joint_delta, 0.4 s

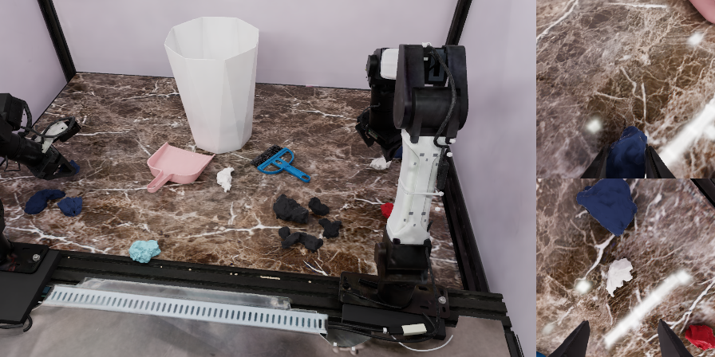R joints 9 106 78 -56 8 54, 362 -387 78, 11 -11 -99, -76 -65 -1, 61. L joints 8 72 24 -15 25 42, 257 361 34, 45 -38 -81, -64 -77 0, 30. Camera -486 -221 767, 72 9 -69, 12 -99 0

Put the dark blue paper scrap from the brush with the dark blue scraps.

R508522532488517518501 L508527471549517514493
